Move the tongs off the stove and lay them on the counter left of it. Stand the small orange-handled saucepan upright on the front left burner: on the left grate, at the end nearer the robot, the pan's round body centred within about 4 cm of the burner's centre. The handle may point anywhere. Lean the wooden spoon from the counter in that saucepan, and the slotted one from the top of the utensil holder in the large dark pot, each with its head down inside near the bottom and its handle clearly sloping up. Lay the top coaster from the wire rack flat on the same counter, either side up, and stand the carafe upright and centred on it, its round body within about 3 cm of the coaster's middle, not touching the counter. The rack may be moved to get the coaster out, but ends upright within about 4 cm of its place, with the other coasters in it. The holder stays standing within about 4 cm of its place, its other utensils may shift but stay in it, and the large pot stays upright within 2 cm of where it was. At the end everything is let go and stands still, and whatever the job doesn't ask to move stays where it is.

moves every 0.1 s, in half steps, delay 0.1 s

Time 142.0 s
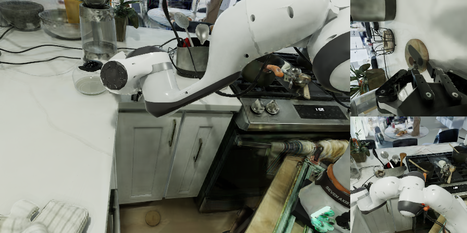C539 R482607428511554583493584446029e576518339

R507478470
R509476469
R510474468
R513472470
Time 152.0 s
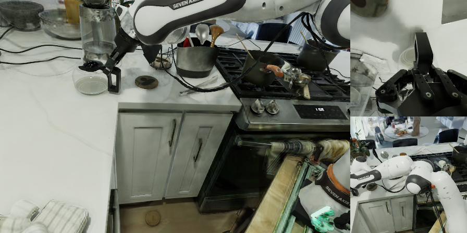C539 R451590414450586505488499401028e588510361

R507500499500500497473
R507500499
R507500499
R507500499
R507500499
R507500499
R507500499
R506500500
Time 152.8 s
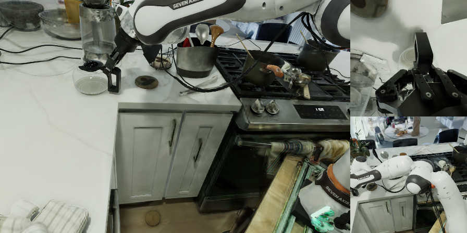C539 R451590414450587505488499401028e588510361

R506500500
hold
hold
hold
R501464501
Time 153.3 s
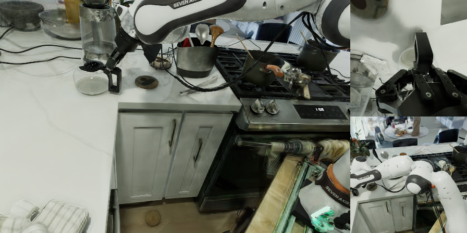C539 R452590414451587505488499401028e588509361

R501428501
R520404512500500503490
R535388524500502506490
R558414536501502507490
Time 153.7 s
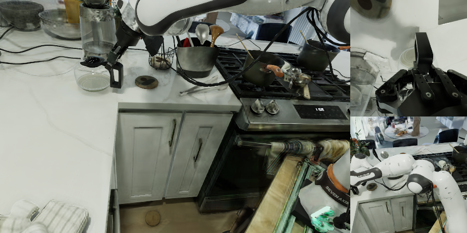C539 R455579415452587505488499401028e592505360

R576446543500500508490
R586476542499498507490
R589490539499496507490
R586490536498496510490
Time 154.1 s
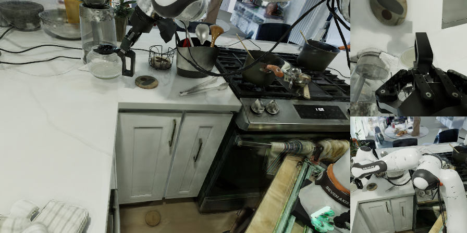C539 R466576423453588506486499401028e599500360

R580486531501494513490
R577482531501494516490
R577480533503496514490
R576480535503496514490
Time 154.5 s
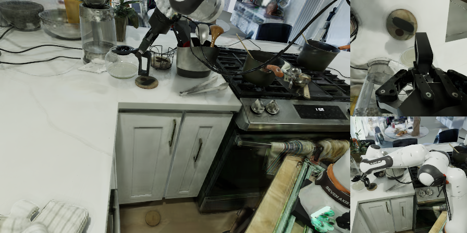C539 R481577430452588504488497401028e607495360

R576484538504496516490
R570488535504496516490
R560490530506498514490
R546490525506498514490
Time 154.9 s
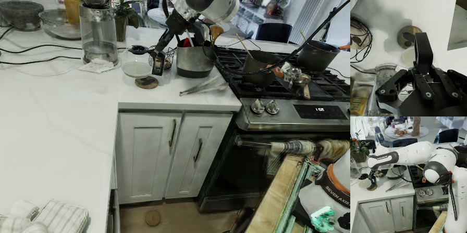C539 R493578435450587503488496401028e612492359

R525498517507498513490
R510504510507498513490
R500508508506498511490
R494506508506498511490
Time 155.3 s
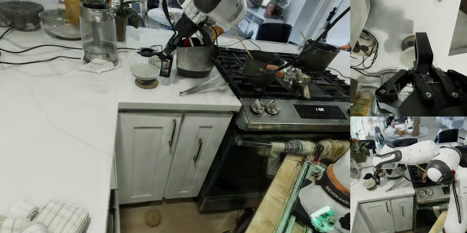C539 R498581437449586502489496401028e614491359

R491502511506500511490
R491500514507500510490
R490500515507500510490
R487502515507500513490
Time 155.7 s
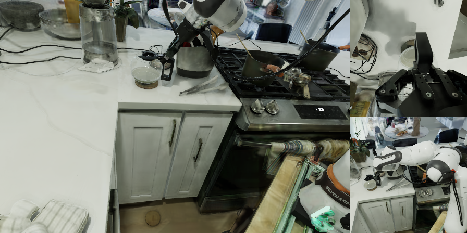C539 R499583436450586502489496401028e614491359

R486498517507500513490
R486496517506500511490
R483490517507500510490
R480488517507500510490
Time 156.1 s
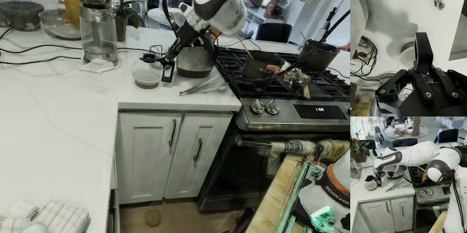C539 R500585436449586502489496401028e614491359

R480486517507500510490
R480486517507500510490
R483490514506500509490
R489496511503500506490
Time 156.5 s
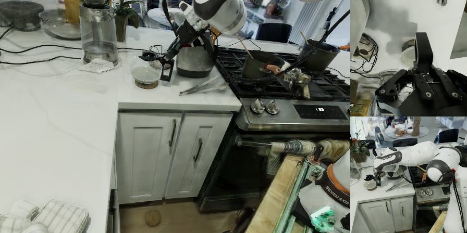C539 R498583437447584504489498401028e614491359

R493500507
R496500504
R494500503
R496498501
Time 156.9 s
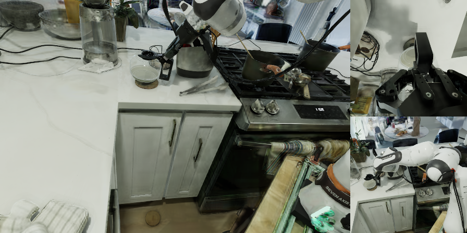C539 R498584438446584505489499401028e614491360

R496496501
R496498501
hold
hold
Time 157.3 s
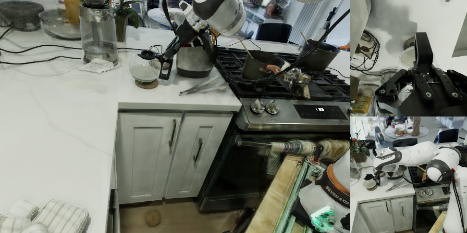C539 R497583438445584505489499401028e614491360

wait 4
R501506499
R501514499
R500518497
R501518499501498501490
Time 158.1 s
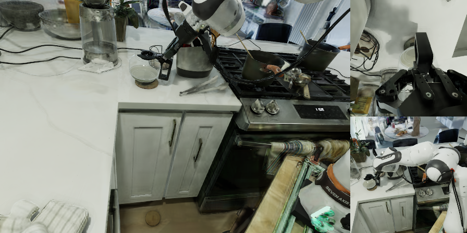C539 R497585438445584504489498401028e613492360

R501518499
R503516500
R504516501
R506516500
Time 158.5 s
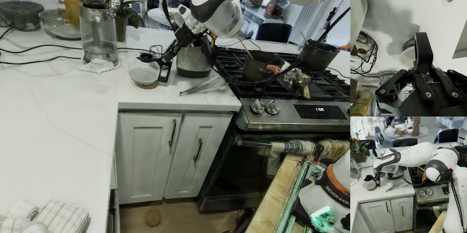C539 R497587438445583504490498401028e613492361

R506512500
R506508500
R508504500
R508504500
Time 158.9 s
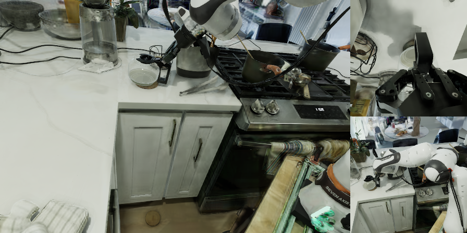C539 R497588438445583504490498401028e612493361

R508504500
R508504500
R507504499500500500535
R509504497500500500535
R509502497500500500534
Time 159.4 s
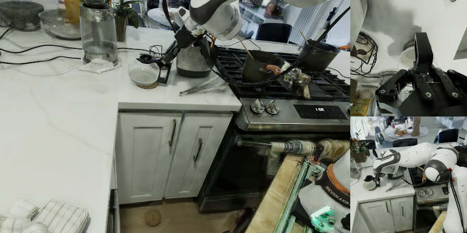C539 R497588439444583505490498401042e612493362

R507504496500500497525
R507504493500500497516
R506502494499500499507
R504500496
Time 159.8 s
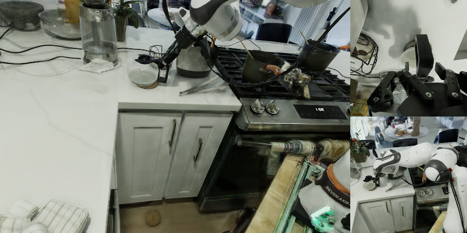C539 R497588439444583504490498401063e612493362

R503498497
R503498497
hold
hold
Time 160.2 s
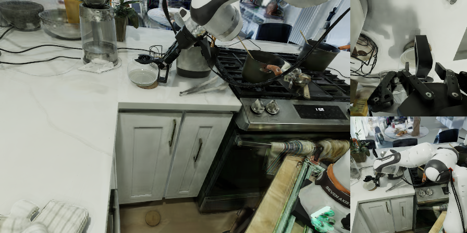C539 R497588438444583504490498401063e613492361

hold
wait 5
R517470497
R535442496
R552404493499500496500
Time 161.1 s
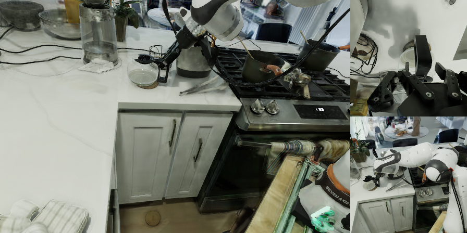C539 R498586438444583504490498401063e615491360

R564378491500500492500
R569360488499502487500
R567354485500502486500
R548398489499502490500
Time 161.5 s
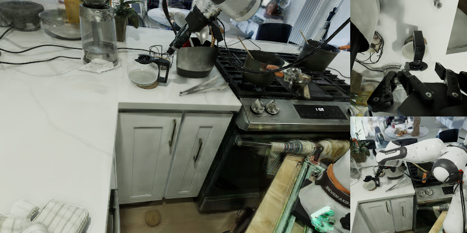C539 R507567437448585504490499400063e622487354

R527444496499502493500
R511486503
R501510510
R498514510
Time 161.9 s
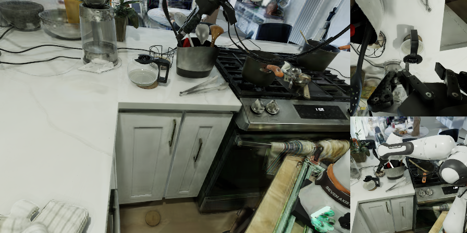C539 R510558435449586504490499401063e627484349

R497512511
R497508511
R496502510
R493496507
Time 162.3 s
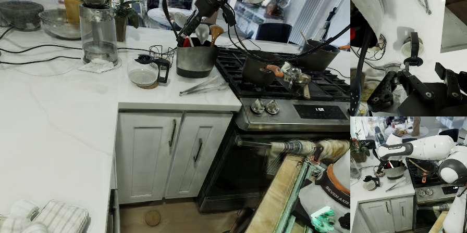C539 R511560436450587504489499401063e626484350

R493494504
R494494503
R497498500
hold
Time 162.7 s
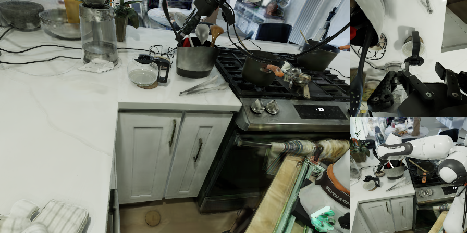C539 R510559437450587504489499401063e626485350

hold
hold
hold
hold
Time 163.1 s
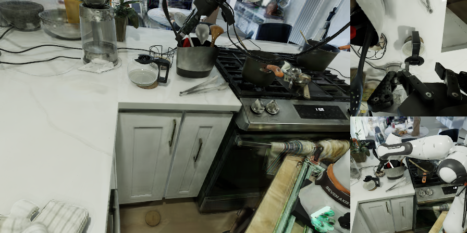C539 R510560437450587504489499401063e626485350

hold
hold
hold
hold
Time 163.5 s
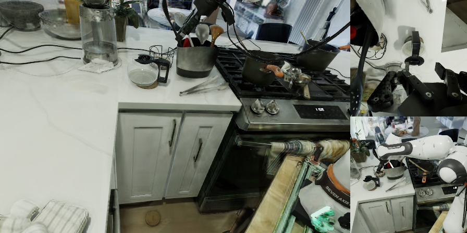C539 R510560437450587504489499401063e626485350

hold
hold
hold
hold
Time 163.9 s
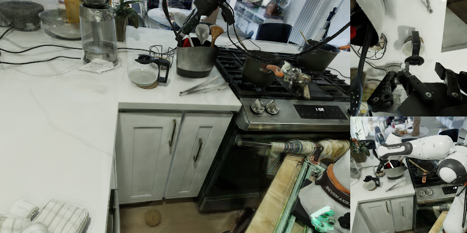C539 R510560437450587504489499401063e626485350

done
